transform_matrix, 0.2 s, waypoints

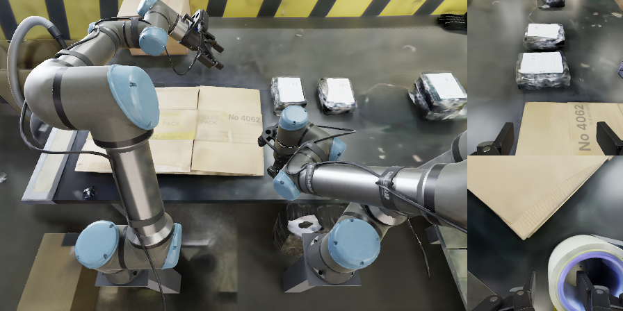R 301 -189 51, 1 0 -100, 71 -70 0, 48. L 665 20 259, 2 -74 -68, -100 -2 -1, 88. Camera -167 -27 940, 52 1 -86, 0 -100 -1
right matrix: 0.704 0.710 0.006 0.301 0.710 -0.704 0.000 -0.189 0.004 0.004 -1.000 0.051; gripper: 0.048
left matrix: 0.003 -1.000 0.021 0.665 -0.677 -0.018 -0.736 0.020 0.736 -0.012 -0.677 0.259; gripper: 0.088

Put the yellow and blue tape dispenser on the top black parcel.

right matrix: 0.705 0.709 0.005 0.301 0.709 -0.705 0.000 -0.189 0.004 0.004 -1.000 0.048
left matrix: 0.003 -1.000 0.021 0.665 -0.677 -0.017 -0.736 0.020 0.736 -0.012 -0.677 0.259
